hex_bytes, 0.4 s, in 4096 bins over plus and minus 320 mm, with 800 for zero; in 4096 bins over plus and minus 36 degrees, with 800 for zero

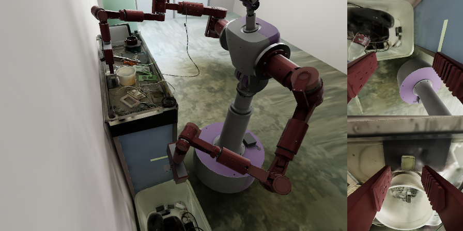R -369 598 1030, -6 100 -3, -28 1 96, 37. L 0 855 506, -11 97 22, -28 -24 93, 71. Base. Camera 697, 0 69 73, 100 0 0

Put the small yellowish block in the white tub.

7F78008917FE7F57FB95C800800800800800800389800800800
